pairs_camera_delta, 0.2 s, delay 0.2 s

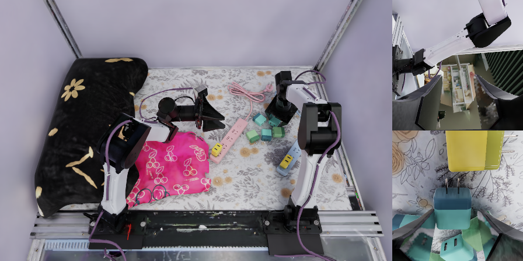R 350 -46 1113, 23 29 93, 78 52 -35, 53. L 85 -33 869, 99 -2 -15, -13 -57 -81, 43. Camera 964, -1 -51 -86

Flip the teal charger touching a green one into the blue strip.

R: position x=+1 y=-4 z=+1 rotation rx=+0.7 ry=+0.1 rz=+0.1 grip=+1 | L: position x=+0 y=+0 z=+0 grip=+1
